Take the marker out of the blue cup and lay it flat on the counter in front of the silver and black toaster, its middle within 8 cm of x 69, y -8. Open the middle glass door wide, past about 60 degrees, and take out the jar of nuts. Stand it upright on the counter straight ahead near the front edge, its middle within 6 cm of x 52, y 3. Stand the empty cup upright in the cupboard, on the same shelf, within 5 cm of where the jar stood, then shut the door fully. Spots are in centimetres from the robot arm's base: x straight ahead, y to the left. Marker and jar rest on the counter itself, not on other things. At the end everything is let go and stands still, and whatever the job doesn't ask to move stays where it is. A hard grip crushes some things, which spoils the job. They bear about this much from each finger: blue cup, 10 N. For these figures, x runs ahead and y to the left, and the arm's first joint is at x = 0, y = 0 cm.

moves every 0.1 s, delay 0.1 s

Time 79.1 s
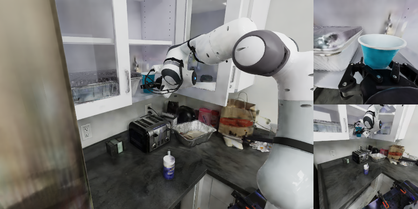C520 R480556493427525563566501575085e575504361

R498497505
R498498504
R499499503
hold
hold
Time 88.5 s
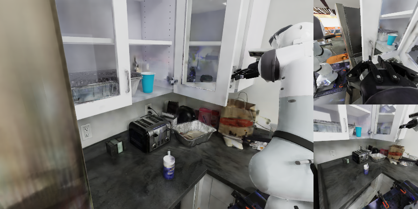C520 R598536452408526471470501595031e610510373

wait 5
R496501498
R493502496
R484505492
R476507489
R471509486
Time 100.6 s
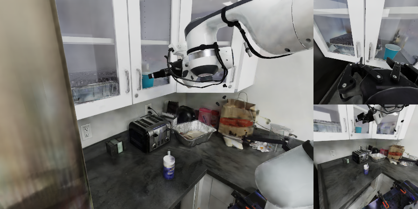C520 R494531438419526552553498585087e592497303

R497504493499496499500
R497504494499496499500
R496503495500496500500
R497502496500497500500
R498501497
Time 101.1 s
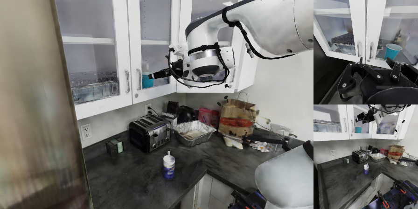C520 R494531437417527550551499586087e592497302

hold
hold
hold
hold
hold
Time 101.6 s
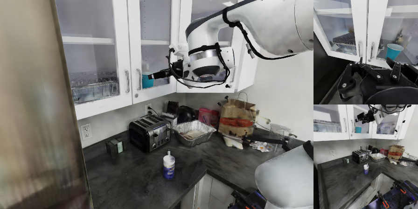C520 R493532436417527549550499586087e592497302

hold
hold
hold
hold
hold
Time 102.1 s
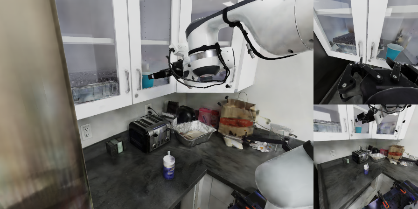C520 R493531436417527549550499586087e592497302

hold
hold
hold
hold
hold
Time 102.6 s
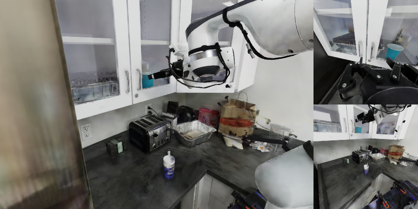C520 R493531436417527549550499586087e592497302

done
